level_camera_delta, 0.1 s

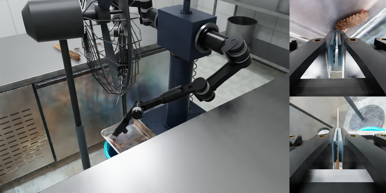R -126 781 1276, 5 61 -79, -66 61 44, 1. L -211 1173 1242, -51 85 13, -28 -3 -96, 3. Camera 1522, 0 56 83, 100 0 0

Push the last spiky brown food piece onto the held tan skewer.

R500500500500500500499 L501500501500500500501
